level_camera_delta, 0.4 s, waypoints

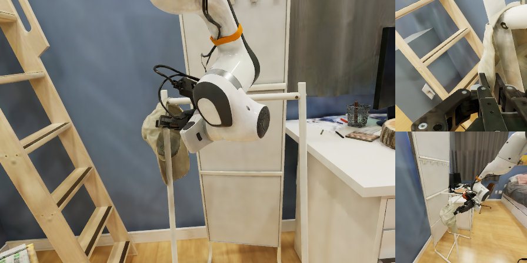R -124 193 747, -75 16 64, 64 40 65, 11. Camera 382, -2 28 96, 100 7 0

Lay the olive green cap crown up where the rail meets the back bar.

R487469505499501500489
